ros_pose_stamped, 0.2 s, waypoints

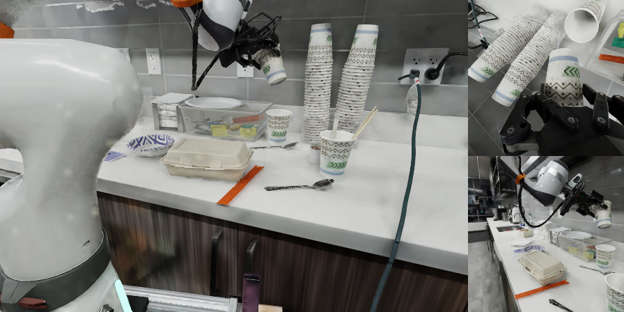R 698 -261 282, 56 -63 -54, 33 77 -55, 78. Camera -250 -262 332, 92 12 -38, 12 -99 0
pose: {position: {x: 0.6979, y: -0.2606, z: 0.2821}, orientation: {x: 0.058, y: 0.876, z: -0.336, w: 0.343}}
gripper: {position: 0.0779}

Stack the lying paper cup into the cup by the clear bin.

pose: {position: {x: 0.6857, y: -0.2672, z: 0.2720}, orientation: {x: 0.202, y: 0.847, z: -0.330, w: 0.365}}
gripper: {position: 0.0777}
